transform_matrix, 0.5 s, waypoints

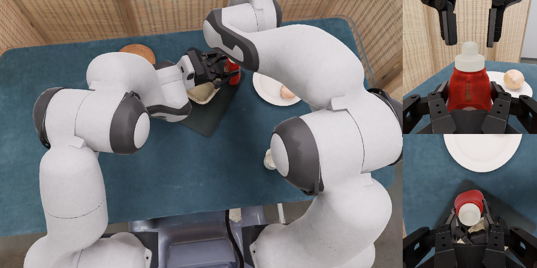R 611 -144 184, 0 0 -100, -100 -4 0, 42. L 609 -138 105, 32 -94 -12, -95 -32 0, 59. Camera 51 -2 1077, 30 -2 -95, -5 -100 0
right matrix: 0.036 -0.999 -0.004 0.611 -0.999 -0.036 0.000 -0.144 0.000 0.004 -1.000 0.184; gripper: 0.042
left matrix: 0.042 -0.946 0.321 0.609 -0.110 -0.324 -0.940 -0.138 0.993 0.004 -0.118 0.105; gripper: 0.059

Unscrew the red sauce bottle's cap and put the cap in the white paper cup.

right matrix: 0.035 -0.999 0.002 0.611 -0.999 -0.035 0.000 -0.143 0.000 -0.002 -1.000 0.185; gripper: 0.000
left matrix: 0.041 -0.946 0.320 0.610 -0.108 -0.323 -0.940 -0.138 0.993 0.004 -0.116 0.105; gripper: 0.019
